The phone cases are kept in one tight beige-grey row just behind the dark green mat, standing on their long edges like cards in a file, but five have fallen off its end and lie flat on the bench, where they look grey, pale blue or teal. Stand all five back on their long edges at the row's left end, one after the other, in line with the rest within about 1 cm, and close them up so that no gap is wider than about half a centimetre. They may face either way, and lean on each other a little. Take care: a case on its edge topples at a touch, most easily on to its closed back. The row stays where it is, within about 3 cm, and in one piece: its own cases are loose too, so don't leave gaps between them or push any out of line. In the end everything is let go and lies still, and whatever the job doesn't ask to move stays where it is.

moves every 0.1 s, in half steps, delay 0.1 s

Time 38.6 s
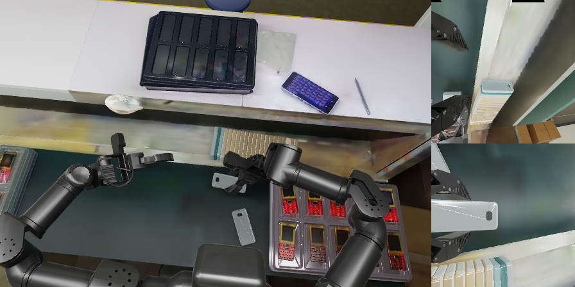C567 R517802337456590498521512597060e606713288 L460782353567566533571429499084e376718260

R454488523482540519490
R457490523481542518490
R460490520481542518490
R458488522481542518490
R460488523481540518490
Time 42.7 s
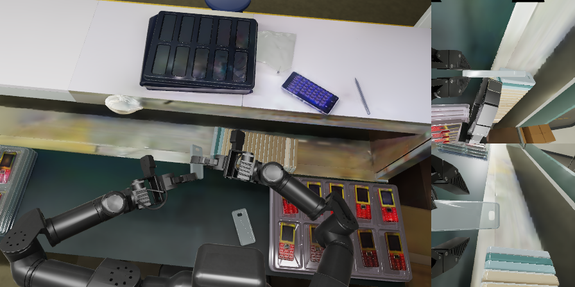C567 R488789354432567530571571503083e597746280 L486789338564567538571429504012e378723263

R582476437504496484500 L508508521501506520490
R571498416505492477500 L516506536503508530490
R563518408506492470500e546504456 L519510544504510537490
R555528401506490467500e534508457 L522508550506512538490
R552526399504490469500 L521508551506512541490
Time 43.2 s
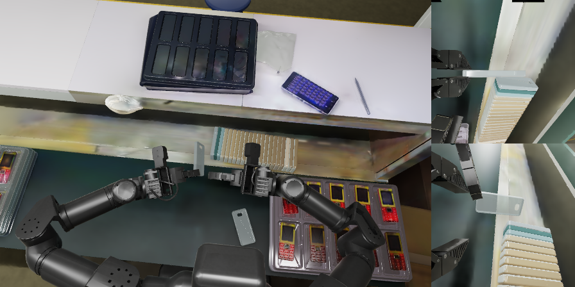C567 R507788336446578530583554509087e612743271 L488794345547581534587450499012e385728274

R555524401506490467500 L522510553505510542490
R554528400506490467500 L522512550503512541490e580522579
R552530399506490467500 L522512547503512538490e582516570
R554530397503490467500 L519510547504508537490
R552528396503490467500 L516508536503508530490
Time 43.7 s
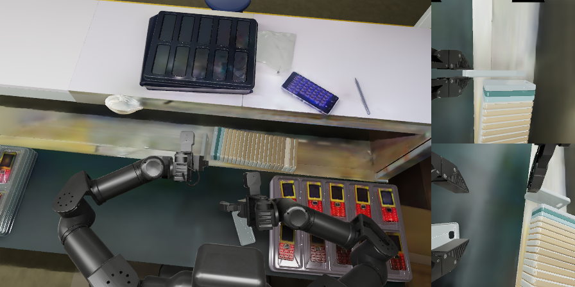C567 R522795312470590531595525519087e619743262 L493798356517593533598486488012e403733293

R554528397503490467500 L513508528501506523490
R543524409502490474500 L504504517500502511490
R534520425500492479500 L503500503
R518512457501496487500
R502506480
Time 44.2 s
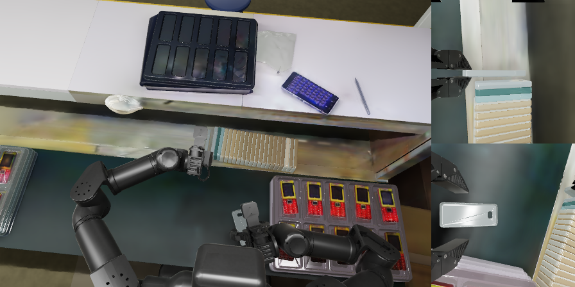C567 R534800292490594533597501525087e622745256 L495800361506594534599500485012e413732300

R500502497
hold
hold
R497522506499502501492 L514504499
R496542513499502501492 L528510499
R496548513499500499494 L524514498
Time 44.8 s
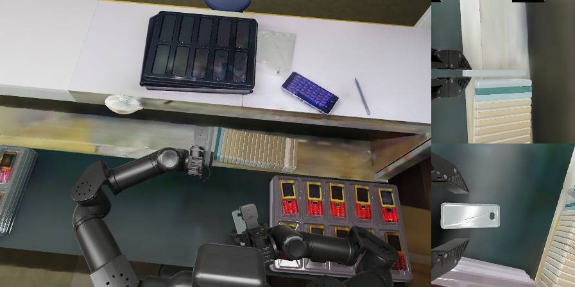C567 R534803291490594534597501526084e622746256 L496800361506594534599499484012e413732300

R498546511 L508516500
R496542510e493500510 L500514500
R498538509e495498512 L500512500
R500518508 L500512500e502490504
R500506503 L500512500e502490504
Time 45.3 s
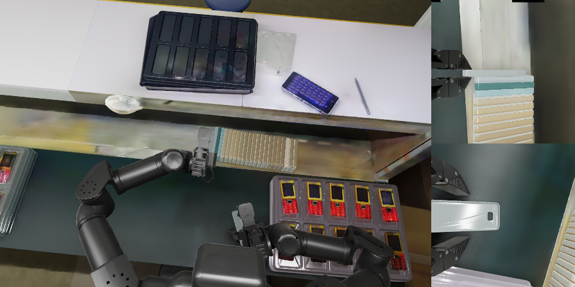C567 R533813294490594533597501526080e620747256 L498802360506594534599499484012e415733301

R500500503500500500465 L500506500
R500502503500500500465 L499506499
R500500503500500500473 L499506499501500501514
R501496501500500500486 L499506499501500501512
R500484500500500500486e503482514 L495506482499500501509
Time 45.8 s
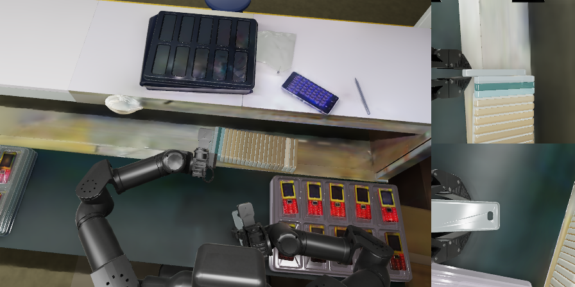C567 R533813294491594532597501526059e620747257 L499803361506594534599500484017e415732301

R501472499501500499486e505476518 L492500471
R499460504503500500490 L494500465
R495456506502500504490 L496500466
R487458523500502508490 L495500479500502500484e486488495
R479462535499504510490 L494498495500500500484e490482499
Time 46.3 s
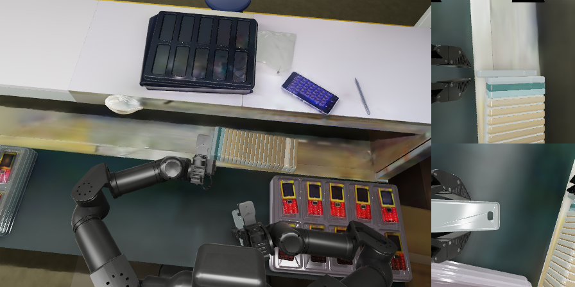C567 R532806294489594532597503526059e621743260 L497804354505594533599500484020e412733299

R475472545500504511490 L496496513500500500488
R472482548502504513490e495480526 L502498521
R474488549500504511490e494480524 L504500528
R474488549499504513490 L507500528
R474488549499504513490 L504500528
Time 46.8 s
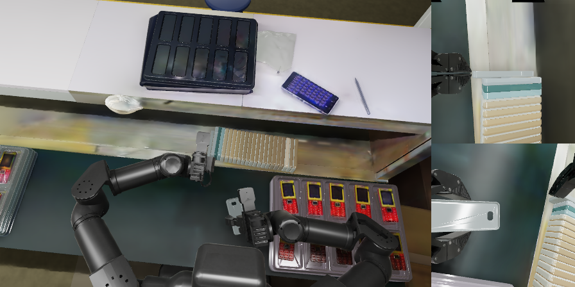C567 R525801304480593531596514523059e619739265 L497804357506594533599500484003e413730301

R474488549500504511490 L504498528
R472488548499504513490 L502498518
R474488546499504513490 L502500507
R474486549499504513490 L493490475501498496500
R471486547499504513490 L485480448501498490500
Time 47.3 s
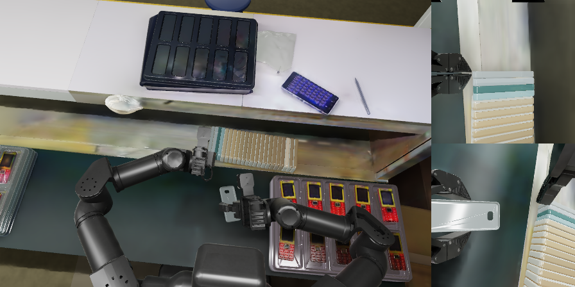C567 R518799315470591530595525519059e617739269 L497803361506594533599499484003e413729301

R472486548500504511490 L473472443499494475500
R472488548499504513490 L467466450498490460500
R472488548499504513490 L457462455497488456537
R472488548499504513490 L460460452498490455537
R472486545499502513490 L457460455498488455528
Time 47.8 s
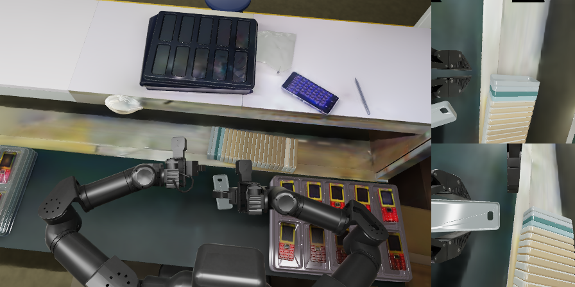C567 R511797325461587530592536516059e613739273 L490796350528590533596474491011e394729287

R474486546499504513490 L456462454497488456511
R472486548499504513490 L457464455497488459500
R471488547499504513490 L458466457497488459500
R472488548499504513490e475512512 L466474466499492469500
R472488545499504513490e474514514 L471486473498494479500
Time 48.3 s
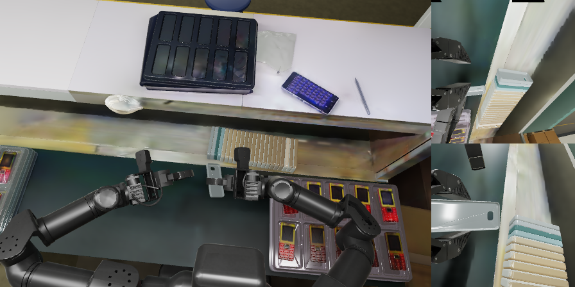C567 R503794337451582530587548512059e608740277 L479784338560571537575434502039e376719259

R468490541498504514490 L488494484498496487500
R466492540498504514490 L495502493
R464494540496504516490 L503502497
R462494538496504516490
R460494534498504514490
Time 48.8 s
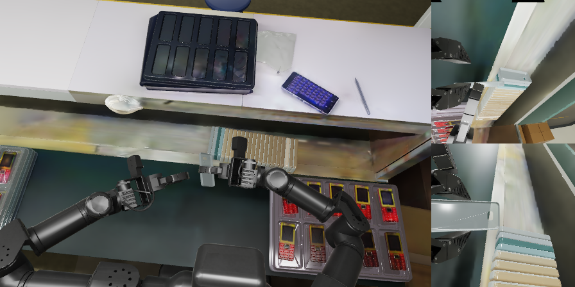C567 R494792347441576529580559508059e601742280 L476783336565566538570429504039e374715253

R457494532499506516490
R462496530499506516490
R467500521496504513490
R475500518496502510490
R478498515498502509490e479516500
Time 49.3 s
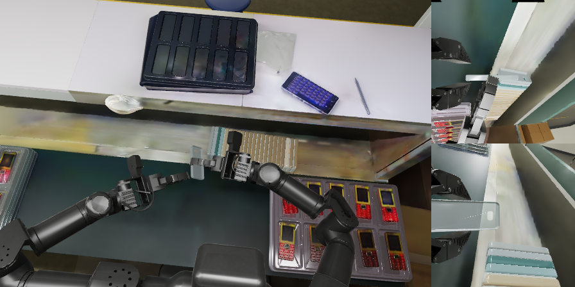C567 R485792354433568530572569504059e595745283 L476783336565566538570429504039e374715253

R489500509e487514496
R496500502
hold
hold
hold
L514512505499500501490
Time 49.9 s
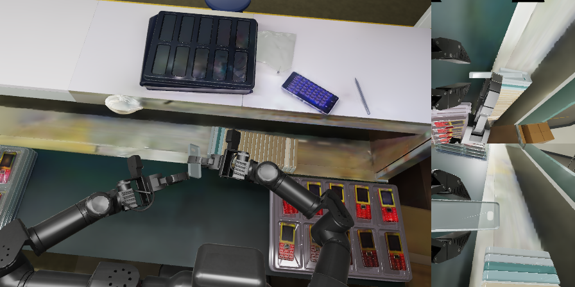C567 R483791355432567530570571503059e592747283 L476783336565566538570429504039e375716254

L530524511499500501490
L533528514500502500492
L528528514
L513518509
L502508504
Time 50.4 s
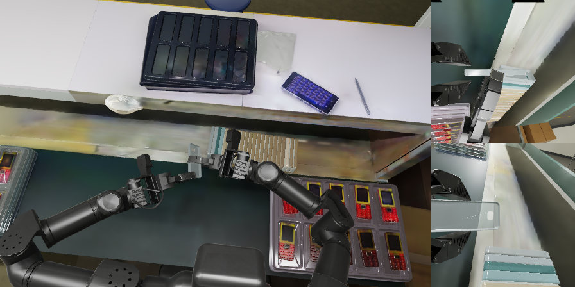C567 R483791355432566530570571503059e592747283 L484788338565566537570429503030e377720260

L496502504499498501470
L497502503499498501470
L499500504500498500480
L497500503500500500489
R500500500500500500526 L499500501500500500489
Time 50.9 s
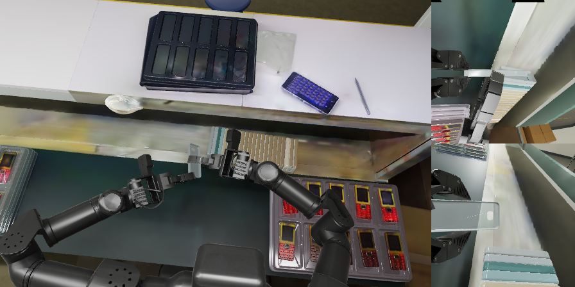C567 R483791356432566530570571503060e593746283 L484789338565566537570429504011e377721261

R501498499500500500526 L499500501500500500489
R521482489500500500521
R542464481500500500508
R568462476 L503504511500502511490
R585468469 L508508521501504520490
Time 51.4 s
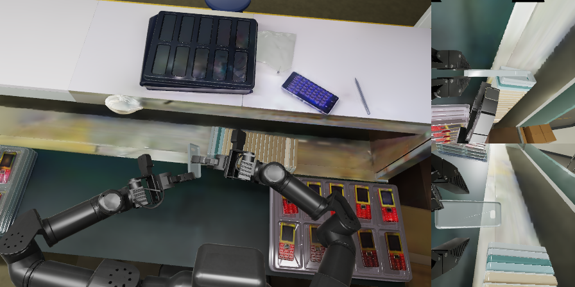C567 R489787353432566530570571503084e598745280 L483789339563568537572431504011e378722262

R595480468 L518508533504508528490
R595484468e570492442 L516514542504510537490
R596486466e565492438 L522512547505512539490
R596486466 L521512551505512542490
R581488474 L522512550505512542490
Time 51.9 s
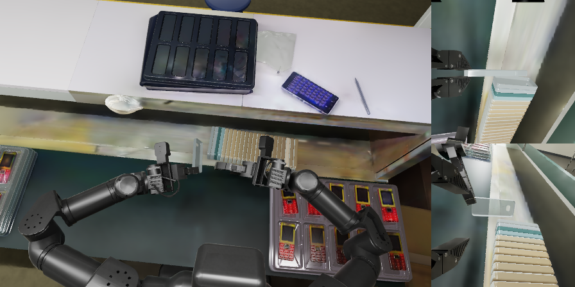C567 R512782344431566530570571503084e616742268 L487794347542585534590457497011e387727277

R564492480 L521514549505512542490e576522577
R533496487 L518516546503512541490e579518570
R511498497 L519514544502510537490
R497498497 L512512538503506530490
L511510526502506521490
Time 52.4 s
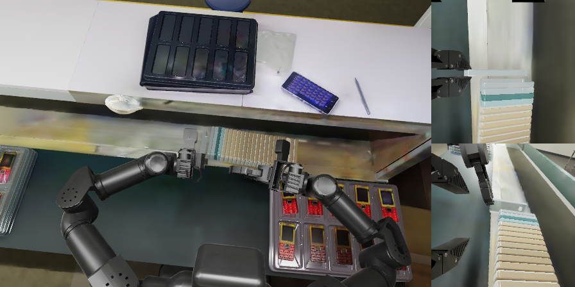C567 R523781341432567530571571503084e624738260 L491798358512594533599493486011e405730296

L503506514500504511490
L500502506
hold
hold
hold
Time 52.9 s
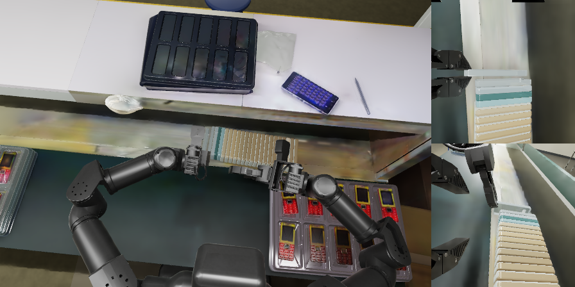C567 R523781341432567530570571503084e624738260 L492799361506594534599500484011e411730300

L510508501
L520514502
L517516499
L508516497
L504512498
L503510497
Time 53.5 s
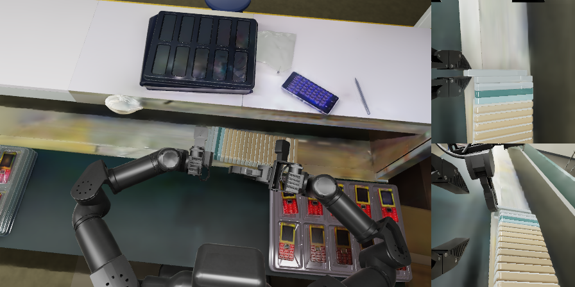C567 R523780341432566530570571503084e624738260 L495802361505594534599500484011e413731301

L501510499
L501512499
L501510499
L501506499
L503504497500500500514e500490503
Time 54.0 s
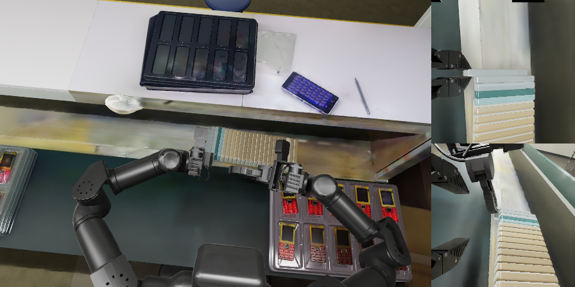C567 R523780341432566530570571503084e624738260 L495803361506594534599500484011e413732300

L501504496500500500513e500490503
L496504480500500500509
L494500471
L494500465
L494498465
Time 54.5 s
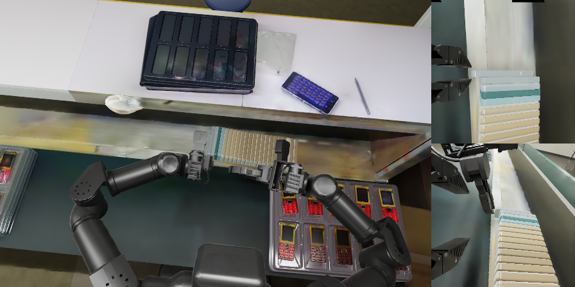C567 R523780341432566530570571503084e624738260 L494804357505594534599500485022e411731299

L495498479500502500484
L495500493500502500484
L500500511500500500488
L504498522
L505498527
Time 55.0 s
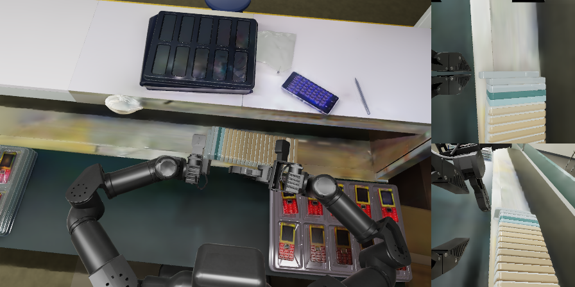C567 R523780341432566530570571503084e624738260 L493804355505594533599500484004e409731298

L504498528
L505498527
L505498527
L504498517
L502500507
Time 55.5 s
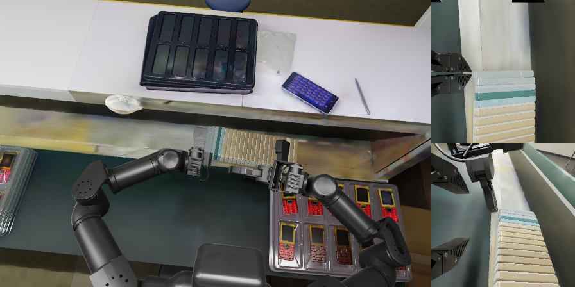C567 R523780341432566530570571503084e624738260 L494803362505594533599500484003e412730300

L498492482
L495482461
L497458462
L500438470
L501436487503500500540
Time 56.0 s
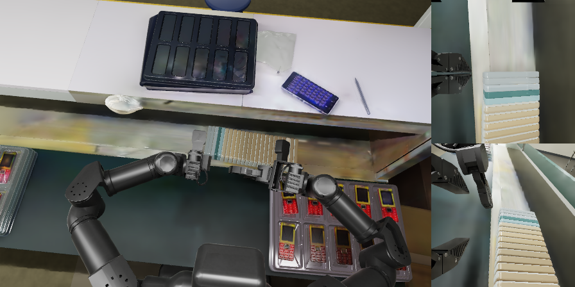C567 R523780341432566530570571503084e624738260 L493798356505594533599500484003e410729299

L502446491503500500540e490462502
L503472494501500499537e493470502
L500490500501500499519
L499502499500500500508
hold
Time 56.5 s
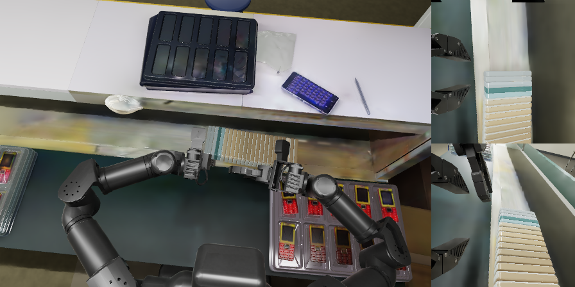C567 R523780341432566530570571503084e624738260 L493789354505594534599500485048e408724299

hold
hold
hold
hold
hold
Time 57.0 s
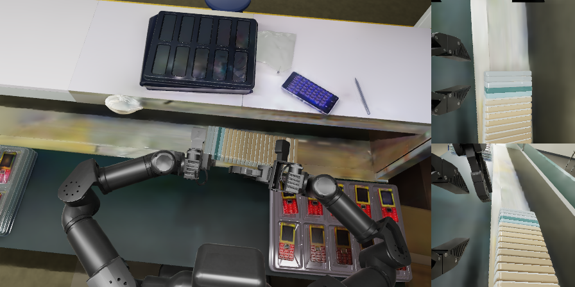C567 R523780341432566530570571503084e624738260 L493790354505594534599500485049e408723299

hold
hold
hold
hold
hold
